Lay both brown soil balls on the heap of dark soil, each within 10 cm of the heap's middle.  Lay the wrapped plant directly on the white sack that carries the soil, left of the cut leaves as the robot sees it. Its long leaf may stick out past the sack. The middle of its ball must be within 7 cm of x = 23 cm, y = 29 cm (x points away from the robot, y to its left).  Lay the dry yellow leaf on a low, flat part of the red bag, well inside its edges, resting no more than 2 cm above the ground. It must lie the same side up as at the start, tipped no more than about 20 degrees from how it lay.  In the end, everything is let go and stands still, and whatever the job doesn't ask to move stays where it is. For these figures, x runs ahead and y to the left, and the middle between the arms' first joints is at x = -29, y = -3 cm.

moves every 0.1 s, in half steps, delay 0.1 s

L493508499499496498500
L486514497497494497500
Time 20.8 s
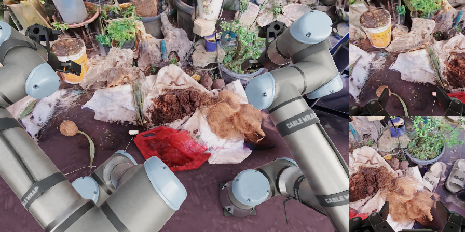C556 R577638392499588548600498506088 L398634387499587550600500501088

L465536495493482494500
L447556492490474491500
L422590490486454487500
L401616488479436481500
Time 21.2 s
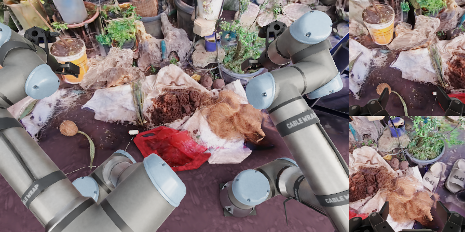C556 R577638392499588548600498506088 L394639386498588547600498509088

L389642485475414478500
L379662482471398478500
L378674480471386478500
L378682480471380482500
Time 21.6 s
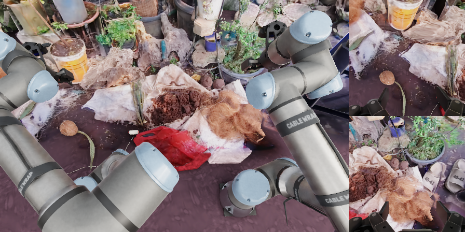C556 R577638392499588548600498506088 L380656385491593535589492544088

L384688483475378487500
L388690483476380491500
L395690484479388496500
L402688485483398501500
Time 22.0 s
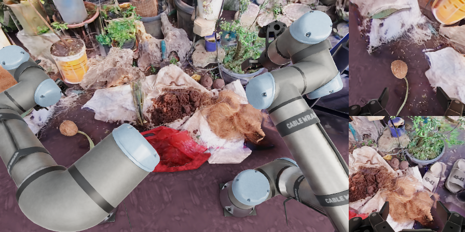C556 R577638392499588548600498506088 L366678383483597518556495583088

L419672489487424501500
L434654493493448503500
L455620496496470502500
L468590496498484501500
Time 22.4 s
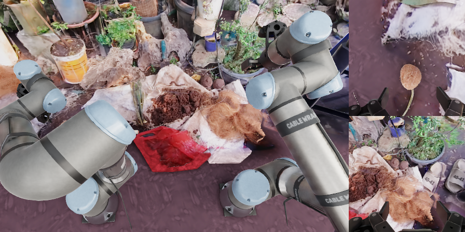C556 R577638392499588548600498506088 L356698382479597507529499596088

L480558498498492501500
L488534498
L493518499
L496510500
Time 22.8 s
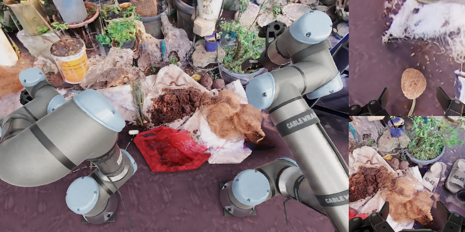C556 R577638392499588548600498506088 L354705382478597506525500597088

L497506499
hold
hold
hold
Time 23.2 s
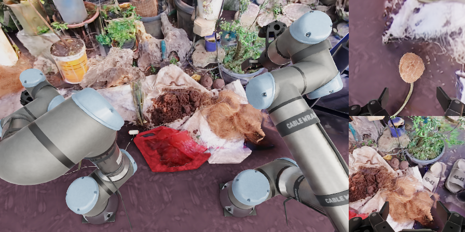C556 R577638392499588548600498506088 L354706381478597505525500597088

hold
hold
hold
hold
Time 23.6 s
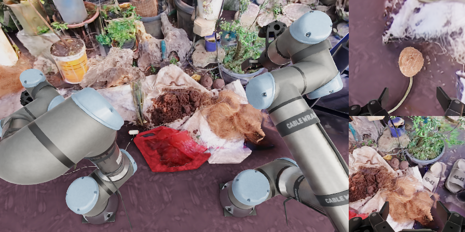C556 R577638392499588548600498506088 L354706381478597505525500597088

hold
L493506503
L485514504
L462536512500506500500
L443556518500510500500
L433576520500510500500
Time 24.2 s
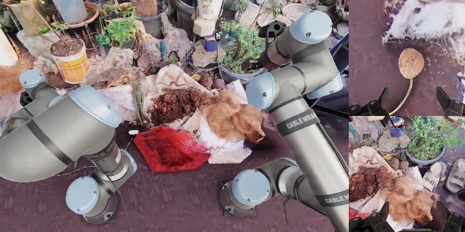C556 R577638392499588548600498506088 L351709382478597505526500597088

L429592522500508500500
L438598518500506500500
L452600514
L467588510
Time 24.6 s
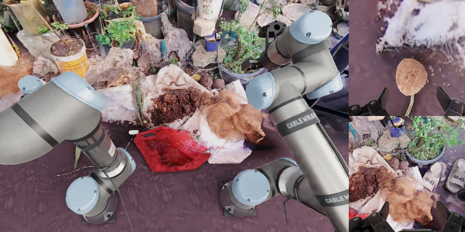C556 R577638392499588548600498506088 L343719385478597506529500596088

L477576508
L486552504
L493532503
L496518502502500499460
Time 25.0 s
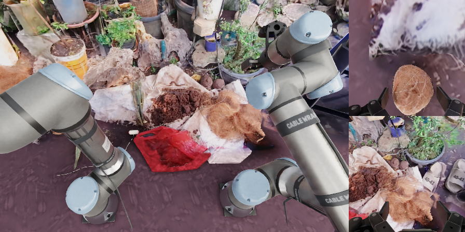C556 R577638392499588548600498506088 L340728385478597506530500596088

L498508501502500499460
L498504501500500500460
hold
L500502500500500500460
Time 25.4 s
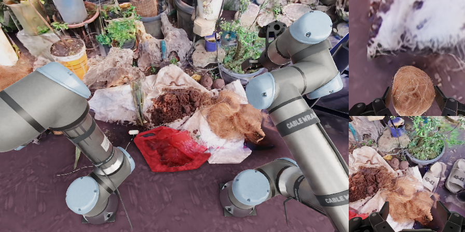C556 R577638392499588548600498506088 L340729385479597507529500596065

L500502500500500500460
L502500499500500500460
L504490500500500500460
L508480503
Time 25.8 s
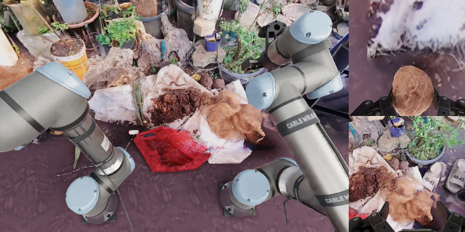C556 R577638392499588548600498506088 L340729385478597507529500596065

L519454509
L530430515
L558408534
L587396550
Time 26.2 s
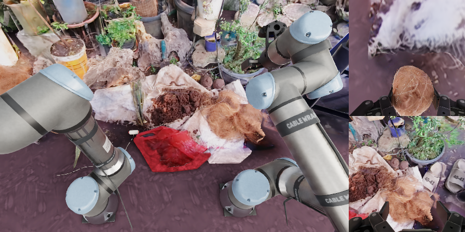C556 R577638392499588548600498506088 L343723387479598507529500596065

L618400567503514501490
L641408579503528501490
L659426586508554503490
L668442593511574506490
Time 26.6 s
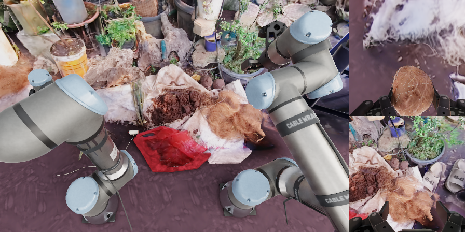C556 R577638392499588548600498506088 L357712395479597509536499593065

L676460596515592509490
L679476597516604513490
L681494596516608517490
L679510597518606521490
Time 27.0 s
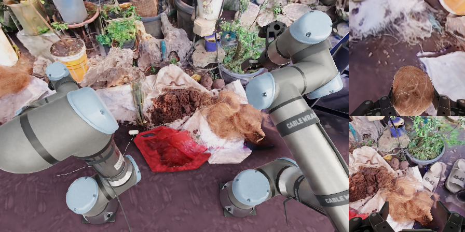C556 R577638392499588548600498506088 L378708407482596522569496572065

L662528587514588518490
L644542577511568515490
L614552558508546509490
L586558544505528507490
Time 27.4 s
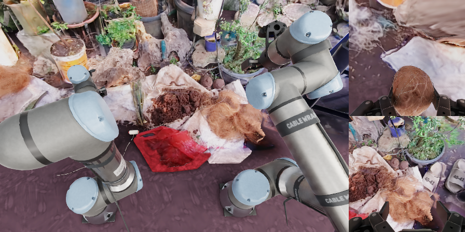C556 R577638392499588548600498506088 L397712417485593534590499544065

L561554530504516505490
L541550519502508504490
L525536513
L514522507
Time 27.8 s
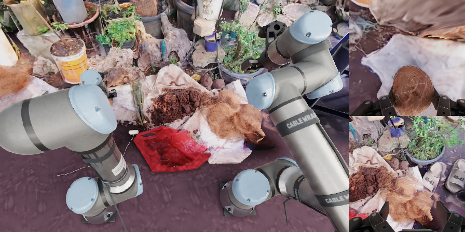C556 R577638392499588548600498506088 L404718420485592536593500538065

L508512503
L505504502
hold
hold
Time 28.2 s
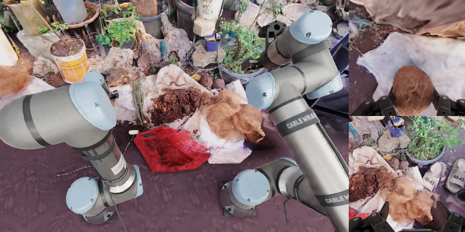C556 R577638392499588548600498506088 L405720421485592536593500538065

hold
hold
L500500500502500499523
L498498501502500499523
L498500501502500499523
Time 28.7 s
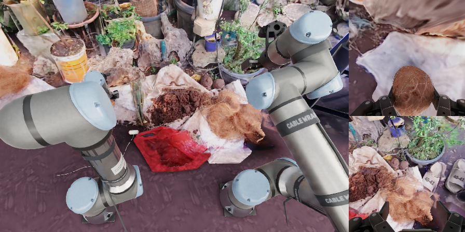C556 R577638392499588548600498506088 L405720421485592536593500538065

L499500498499500498523
L500490496500500500523
L502482490500500500507
L507454482
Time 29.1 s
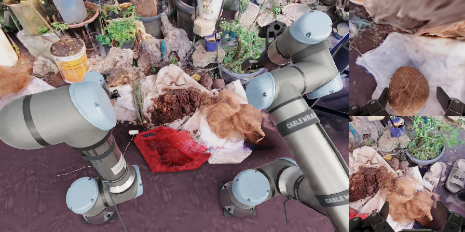C556 R577638392499588548600498506088 L405719421485592536593500538088

L512430471
L508400453
L505376437
L490360417
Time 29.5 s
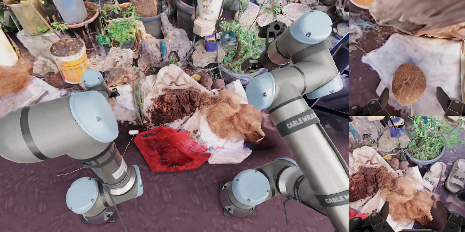C556 R577638392499588548600498506088 L406710417485592536593500538088

L478350403
L471360402
L471374406
L477402425
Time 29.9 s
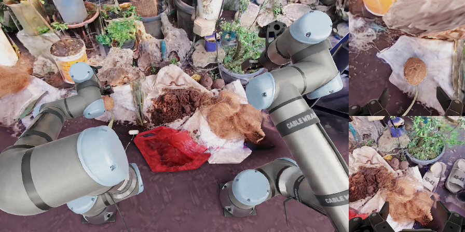C556 R577638392499588548600498506088 L403693406485592536593500538088

L482426443
L489452464
L493472479
L495484489
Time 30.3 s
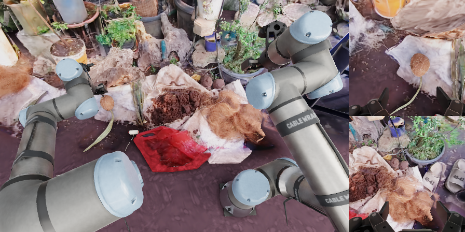C556 R577638392499588548600498506088 L401685399485592536593500538088

L498492494
L499494498
L499496498
hold
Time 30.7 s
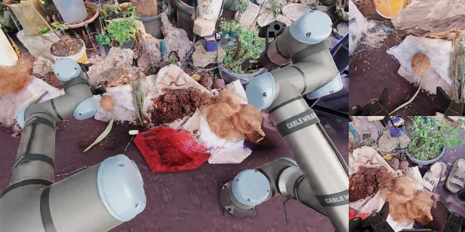C556 R577638392499588548600498506088 L401684398485592536593500538088

hold
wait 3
R496506506500502500500
R492514512500506500500
R480534528501512497500
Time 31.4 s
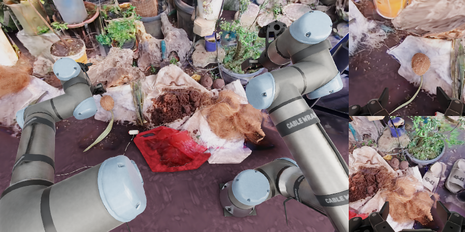C556 R576638393499588548600498505088 L401684398485592536593500538088

R469554544500520496500
R450582565501534493500
R436604584502546490500
R422622601506558489500
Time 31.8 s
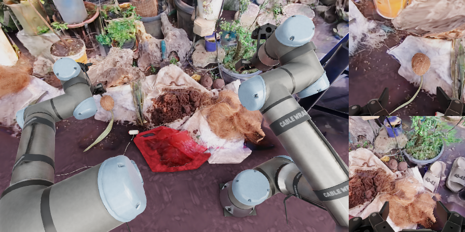C556 R572645399506588548600496495088 L401684398485592537593500538088

R412636610507568486500
R406642616513576484500
R403646618516582482500
R402648621523584482500
